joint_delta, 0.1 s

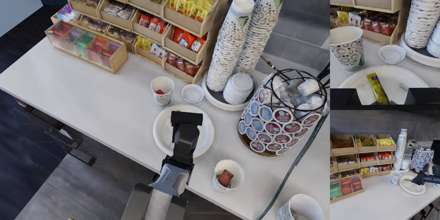R joints 11 116 59 35 -13 -5, 512 131 46, 85 39 -36, 41 -91 0, 20. Camera 150 -8 769, 46 28 -85, 51 -86 0

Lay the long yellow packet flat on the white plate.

R500516477532499502494
